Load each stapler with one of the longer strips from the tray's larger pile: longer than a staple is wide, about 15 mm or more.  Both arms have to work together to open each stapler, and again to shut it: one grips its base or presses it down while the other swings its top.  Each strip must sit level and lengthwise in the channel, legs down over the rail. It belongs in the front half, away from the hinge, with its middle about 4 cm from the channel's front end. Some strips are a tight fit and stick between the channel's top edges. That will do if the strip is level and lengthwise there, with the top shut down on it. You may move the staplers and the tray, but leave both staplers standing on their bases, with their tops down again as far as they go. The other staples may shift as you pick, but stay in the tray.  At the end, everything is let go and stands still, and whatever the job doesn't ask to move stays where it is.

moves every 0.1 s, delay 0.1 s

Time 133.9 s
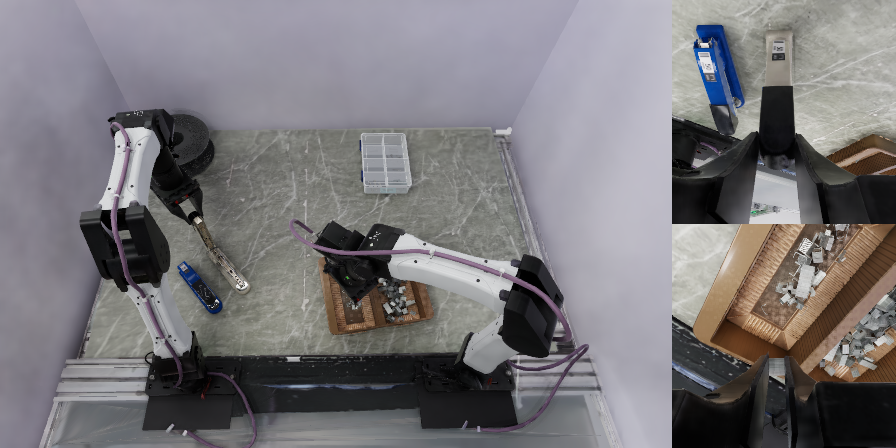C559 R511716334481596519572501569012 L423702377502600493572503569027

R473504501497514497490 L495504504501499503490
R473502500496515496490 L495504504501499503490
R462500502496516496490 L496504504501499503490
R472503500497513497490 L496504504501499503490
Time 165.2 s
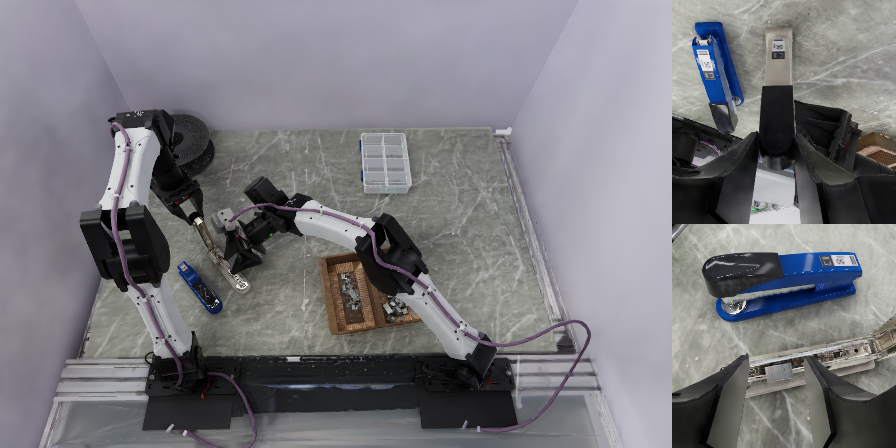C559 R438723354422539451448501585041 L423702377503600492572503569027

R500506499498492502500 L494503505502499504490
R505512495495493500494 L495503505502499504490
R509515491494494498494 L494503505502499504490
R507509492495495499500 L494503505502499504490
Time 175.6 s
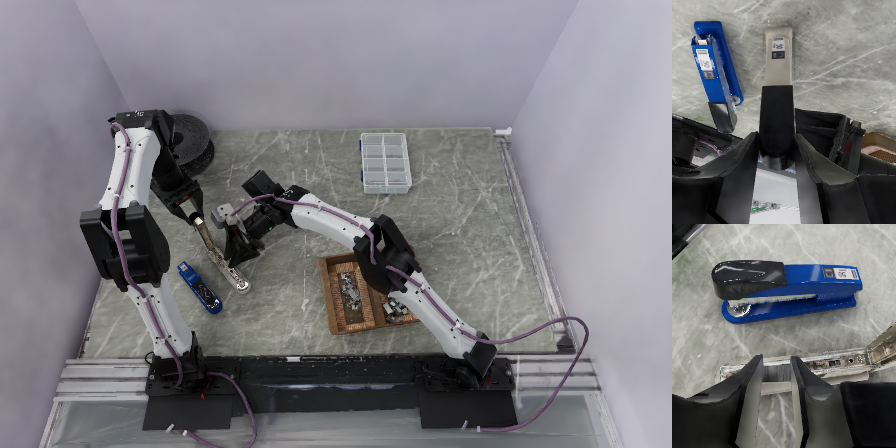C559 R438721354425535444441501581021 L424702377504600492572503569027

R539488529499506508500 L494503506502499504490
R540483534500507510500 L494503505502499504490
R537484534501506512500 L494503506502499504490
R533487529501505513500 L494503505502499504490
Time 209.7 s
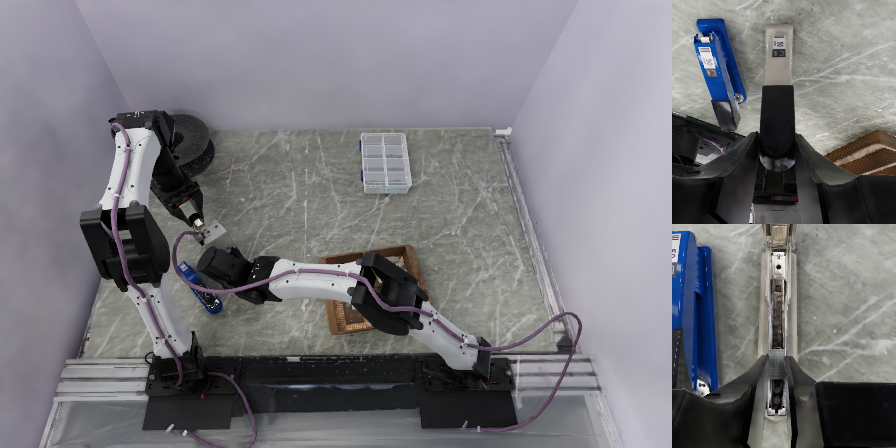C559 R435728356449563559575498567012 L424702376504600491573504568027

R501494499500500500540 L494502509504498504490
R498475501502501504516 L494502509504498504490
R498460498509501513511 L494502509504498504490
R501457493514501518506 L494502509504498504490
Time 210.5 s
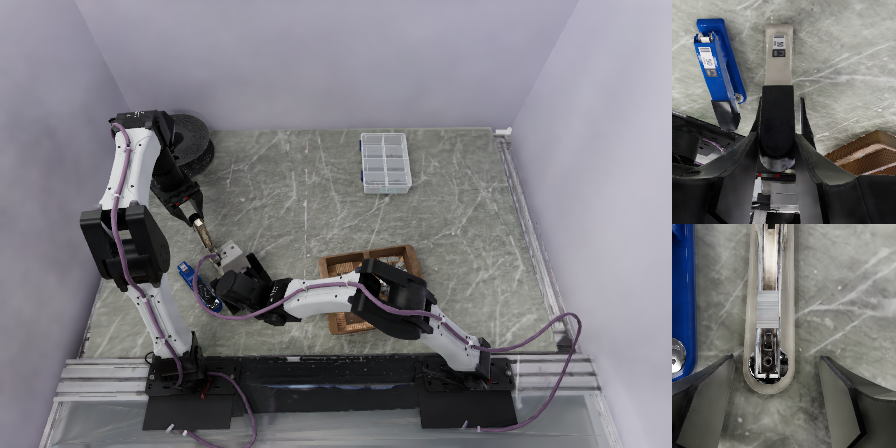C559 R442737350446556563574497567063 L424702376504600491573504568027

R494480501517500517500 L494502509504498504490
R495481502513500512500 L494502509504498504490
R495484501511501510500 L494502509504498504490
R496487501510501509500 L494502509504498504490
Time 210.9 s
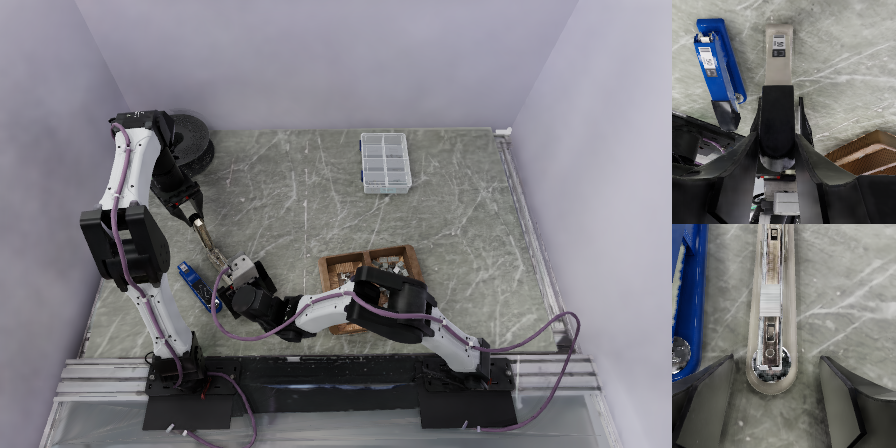C559 R442736350440540569575498567063 L424702376504600491573504568027

R499489501510501508500 L494502509504498504490
R501492501510501507500 L494502509504498504490
R501495500509501507500 L494502509504498504490
R501496500508501506500 L494502509504498504490
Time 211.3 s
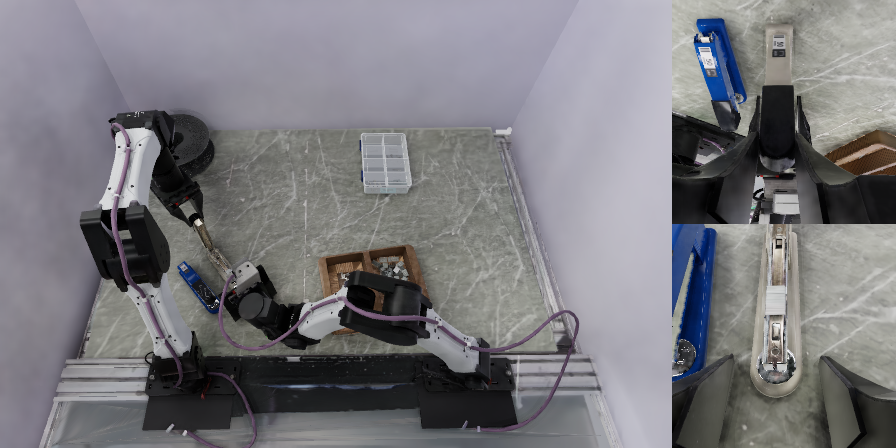C559 R441736349437531571575499567063 L424702376504600491573504568027

R502496501505501504500 L494502509504498504490
R502496501503501501500 L494502509504498504490
R502497501 L494502509504498504490
R502497501 L494502509504498504490
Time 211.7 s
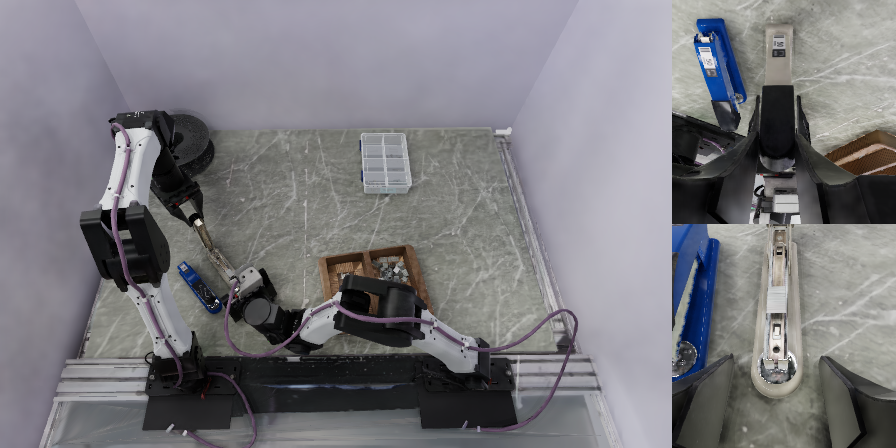C559 R441735349436523573575499566063 L424702376504600491573504568027

R502497501 L494502509504498504490
R502497501 L494502509504498504490
R502497501 L494502509504498504490
R502497501 L494502509504498504490
R502497501 L494502509504498504490
R502497501 L494502509504498504490
R502497501 L494502509504498504490
R502498501 L494502509504498504490
R502498500 L494502509504498504490
R502497500501501499460 L494502509504498504490
R501497501501501500460 L494502509504498504490
R501497501501501500460 L494502509504498504490
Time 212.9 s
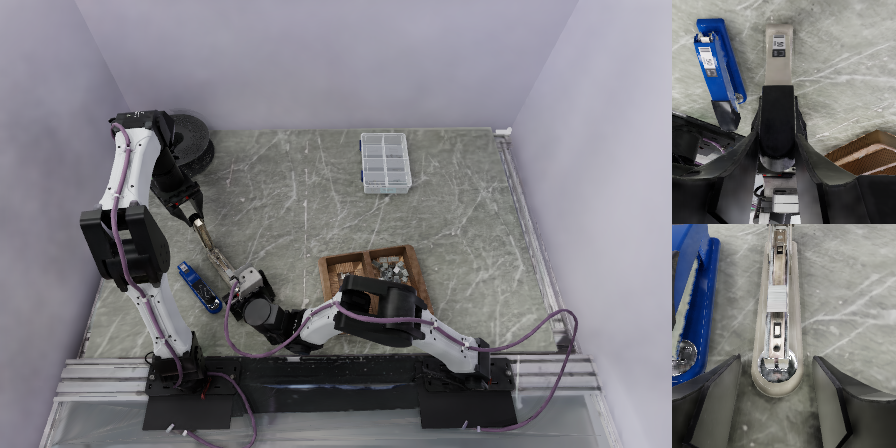C559 R442735349436523573575499566045 L424702376504600491573504568027

R500498501500500500463 L494502509504498504490
R500498501500500500463 L494502509504498504490
R500498501500500500463 L494502509504498504490
R500498500 L494502509504498504490
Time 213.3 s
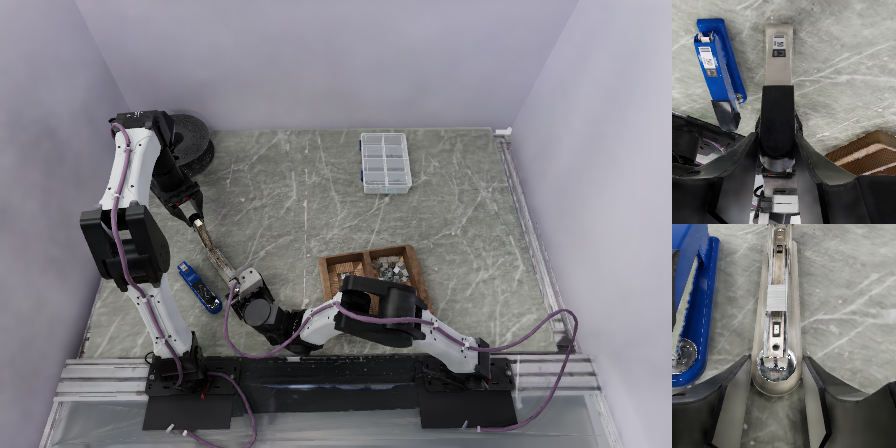C559 R442735349436523573575498566038 L424702376504600491573504568027

R500497500 L494502509504498504490
R500498500 L494502509504498504490
R500498500 L494502509504498504490
R500498500 L494502509504498504490
L494502509504498504490
L494502509504498504490
R499498500 L494502509504498504490
L494502509504498504490
L494502509504498504490
L494502509504498504490
L494502509504498504490
L494502509504498504490
L503502497502499503490
R499499500 L512501485501501502490
L513501484
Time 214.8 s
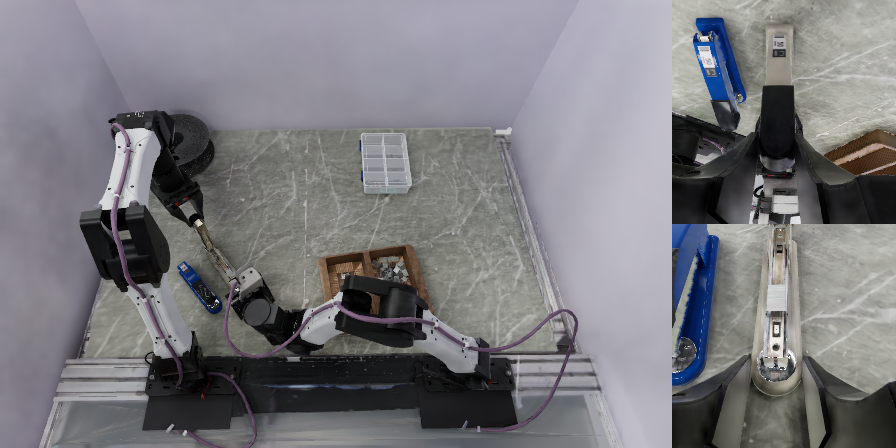C559 R442735349436524573575498566038 L424702375504600492573503568027

R498499500 L518502480
R498499499 L519505478
R498499499 L520508476501500503490
L520510477503500504490
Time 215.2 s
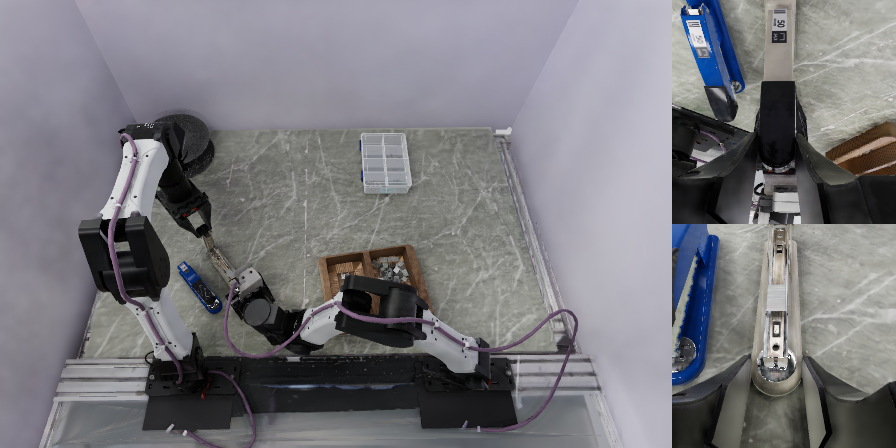C559 R442735349436524573575497566038 L430704368504599490574504567027

L517510481505499504490
L514510484507499505490
L513511486508498505490
L512512487508498505490
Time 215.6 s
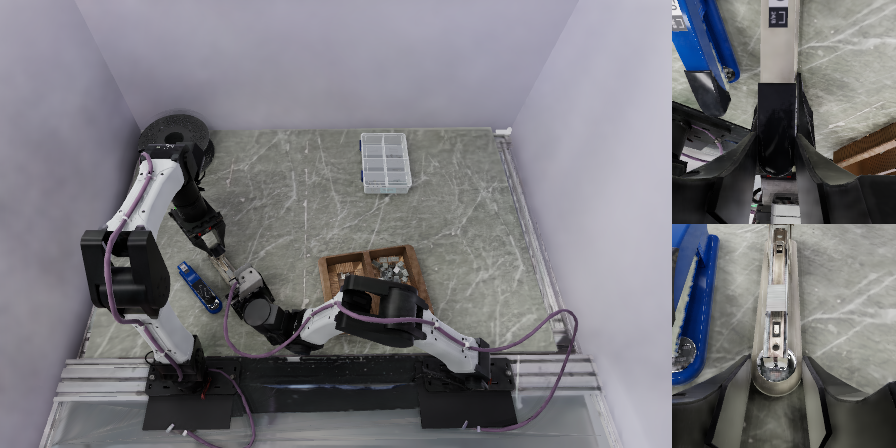C559 R442735349436524573575497566038 L436709360504599488575505566027

L510514489508498505490
L510515491508498505490
L508516492508498505490
L507517493508498505490
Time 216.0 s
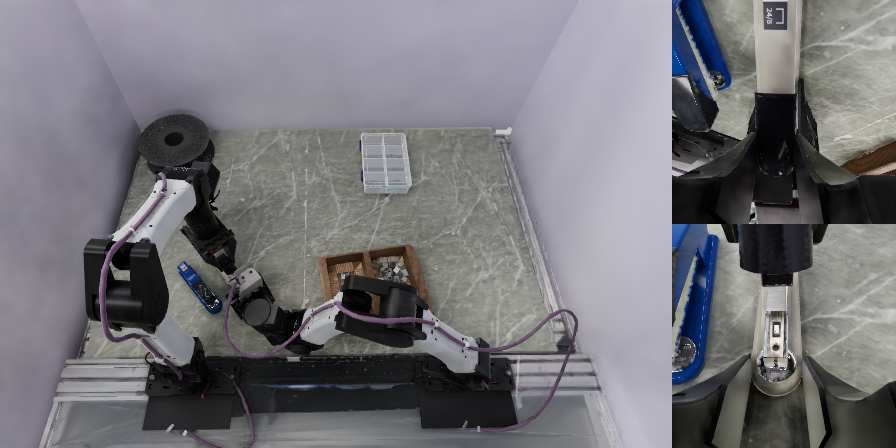C559 R442735349436524573575497566038 L442719354501600491575506566027

L505515495508498504490
L504513497508498503490
L502509498507499503490
L502507499506499503490
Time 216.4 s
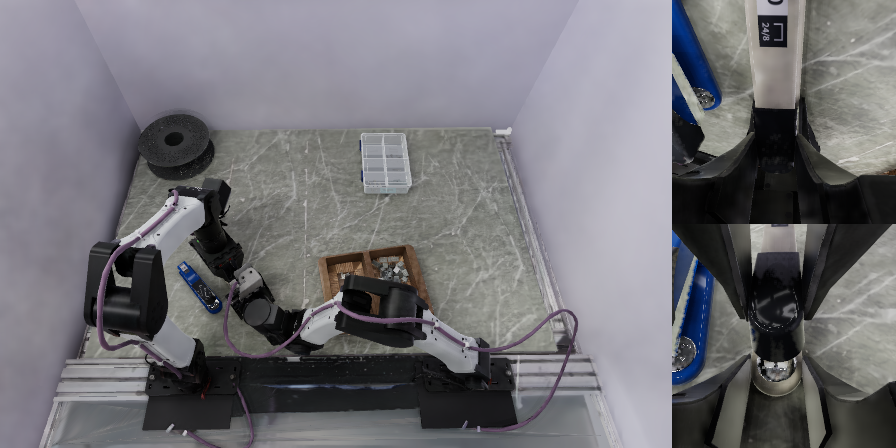C559 R442735349436524573575497566038 L444727352498600495574505567027

L501509498504499502490
L501510498
L500512498
R499498501 L500514498
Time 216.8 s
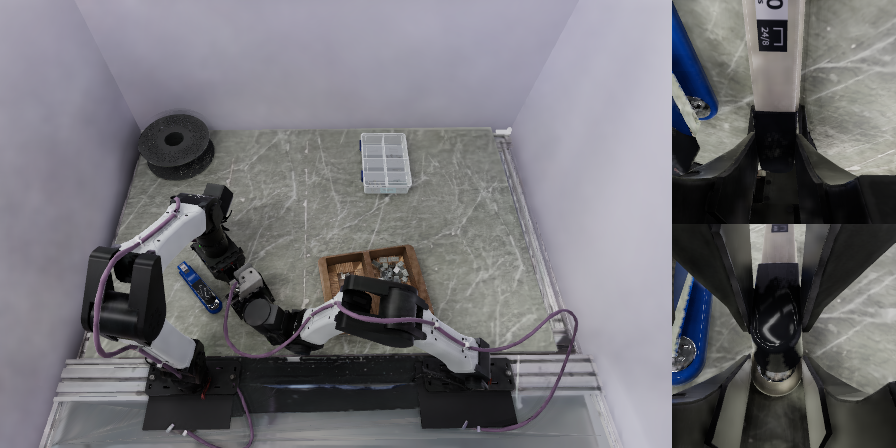C559 R442735349436524573575497566038 L444729352497600499574503567027

L500516500
L500520500
R499499499 L500521500
R499499500 L500522500
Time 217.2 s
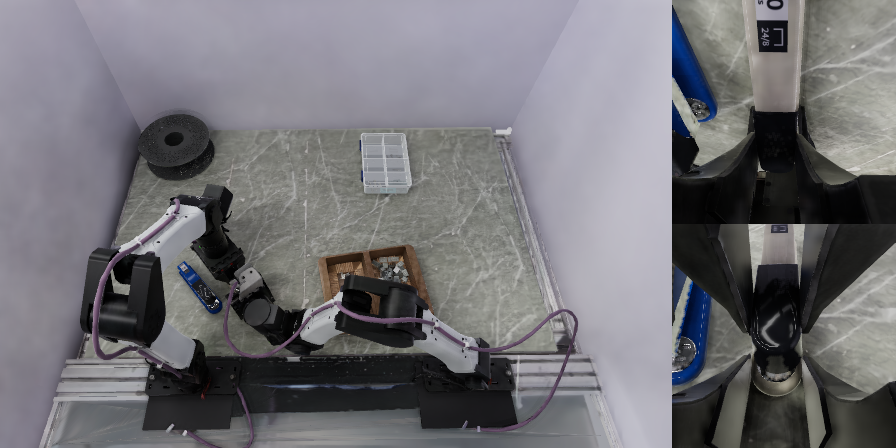C559 R442735349436524573575498566038 L444729352497600500574502567027

R499499500 L500519501
L500518501
R498498500 L500512501
R499498500 L500507501
R499498500 L500504501
R499499500 L500502501
R499499500 L500503500
R499498500 L500505498
R499499500 L500505498
R499499499 L499505498
R499499500 L499505498
R499498500 L500505498
L500505498
L500505498
L500505498
L500505498
L500505498
L500505498
L500505498
L500502499498499502534
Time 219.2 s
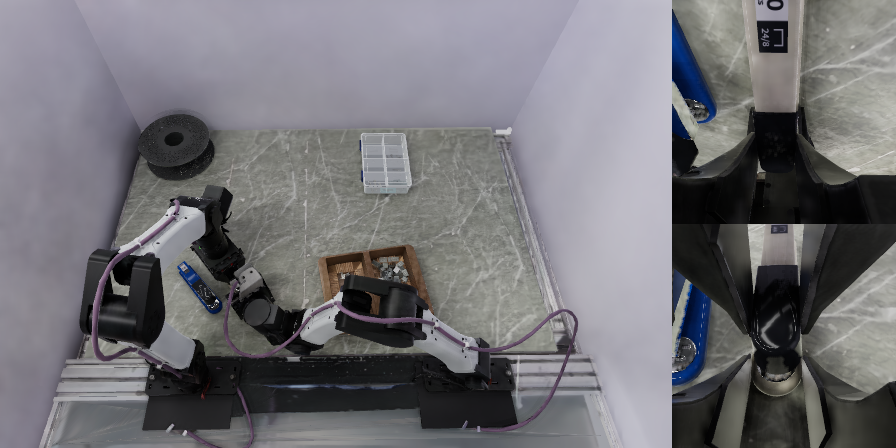C559 R442735349436524573575498566038 L444729352497600500574502567027

L500500499498499502534
R499499500501500500525 L500497500499499502528
R500499500500501501525 L500488504503499501500
R509496490500500501524 L500481505504499501500
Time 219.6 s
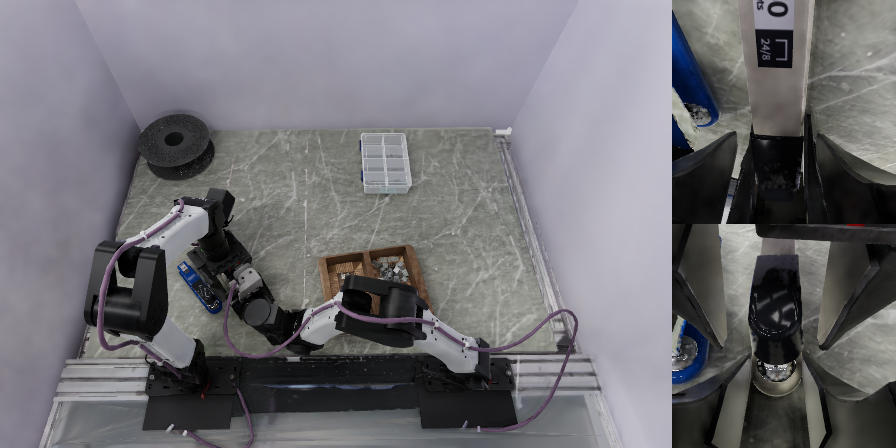C559 R442735348435524573574497567048 L444732350496600495574506567060

R519493481500499501500 L501477505504500501500
R529487480 L501462506505500501505
R531481481499499500500 L501451508505499501505
R527477488500499501500 L501445508506499501500
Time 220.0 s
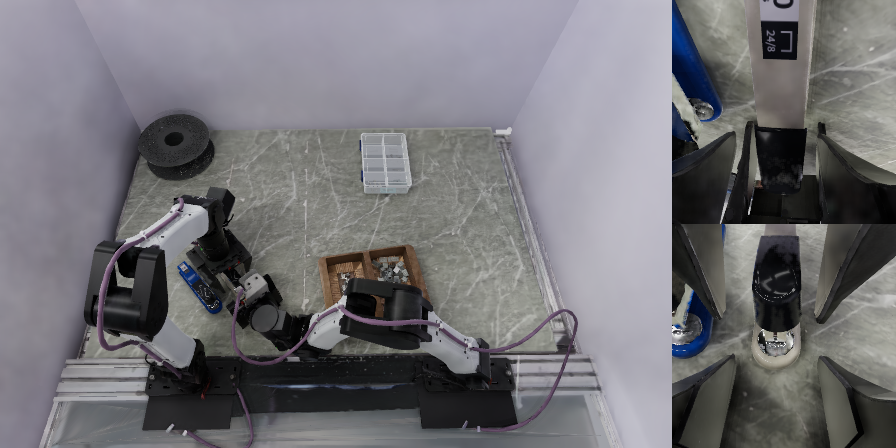C559 R446735344434524571572496569061 L444730350496600494574507567063

R519479496 L500455504506499501500
R519474491 L499450499504499501506
R521468485 L499441497503500501506
R519473487 L500446500504500501500
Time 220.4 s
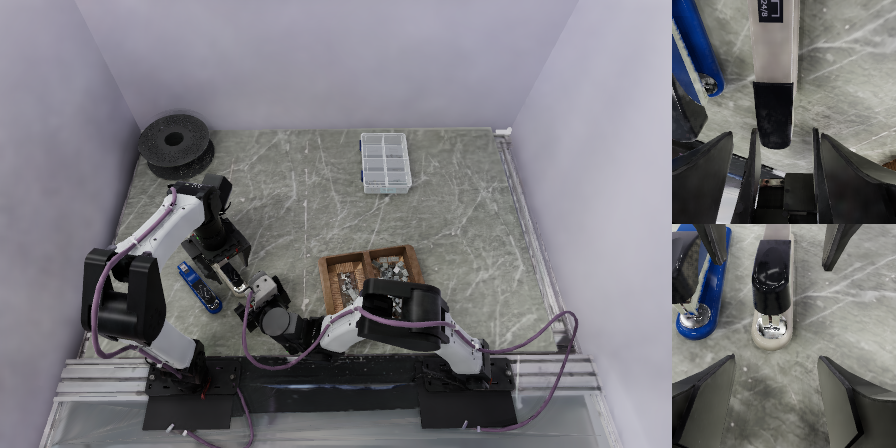C559 R451729341432523570571497570061 L444720352496600496574506567068

R514480491 L500459499504500501500
R510496498499503499500 L499476493
R512510501498503496500 L498482492
R512510502498503496500 L499482497503499501500
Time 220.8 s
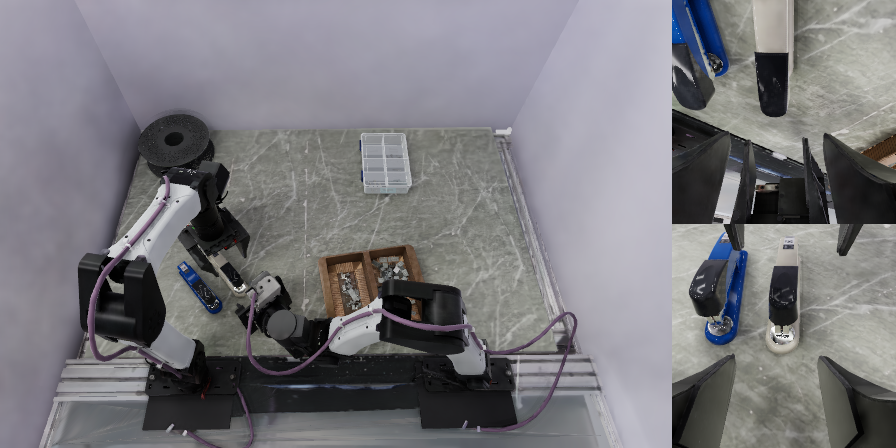C559 R452720337430519569570499571061 L444713353496600496574506567070

R511510501498503496500 L499483499504499500500
R510508501498503497500 L500484501505499500500
R506503501 L500487502505500500500
R503498501 L500493501
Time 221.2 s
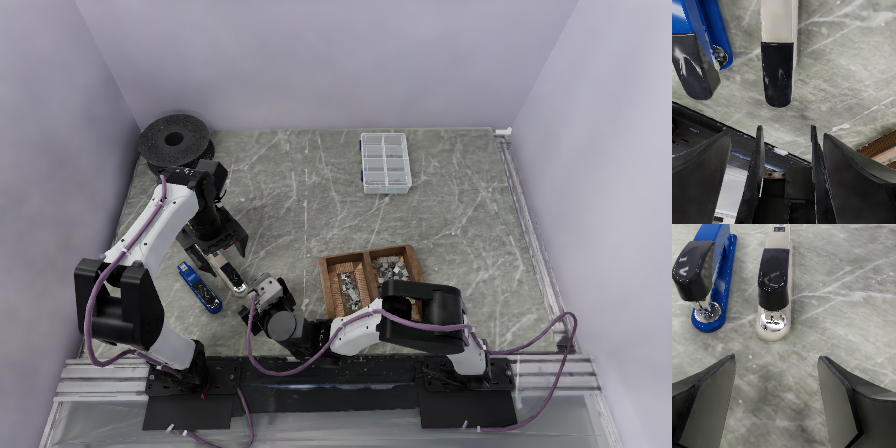C559 R454724337433523570571496570061 L444710352496600498574505568070

R501495500
R499494500 L500502501
R499496500 L500502501
L500502501
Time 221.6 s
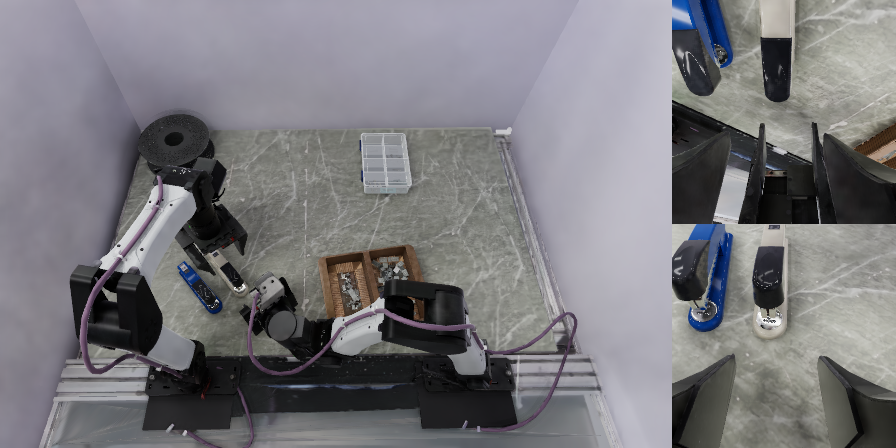C559 R455723337433524571572498569061 L444708352496600500574503568070

L500502501
L500502501
L500502500
L500502500
L500502500
L500502499
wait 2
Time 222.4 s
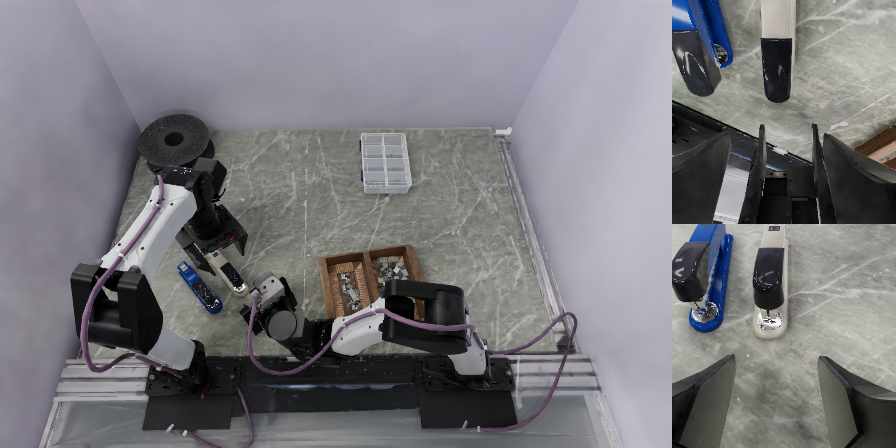C559 R455723337433523571572498569061 L444708352495600499574504568070

hold
hold
hold
hold
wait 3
